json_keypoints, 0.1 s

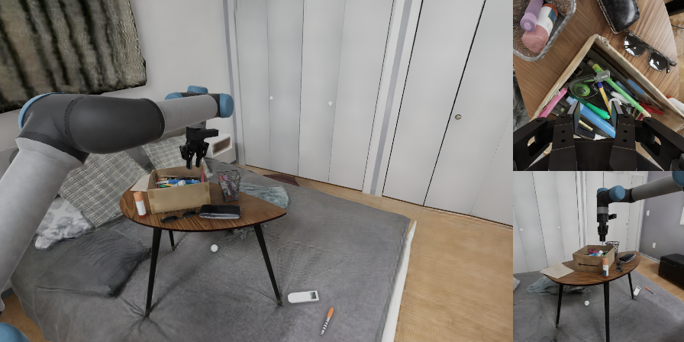R 800 4 161, -8 14 -99, -88 46 14, 37. Camera -145 -395 572, 90 14 -41, 14 -99 -2
{"arm": {"points": [810.6, -13.4, 279.2, 825.5, -9.2, 156.8, 775.4, 17.1, 165.0]}}

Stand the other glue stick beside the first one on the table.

{"arm": {"points": [836.7, -131.1, 270.8, 860.4, -111.9, 151.3, 811.8, -83.5, 159.8]}}
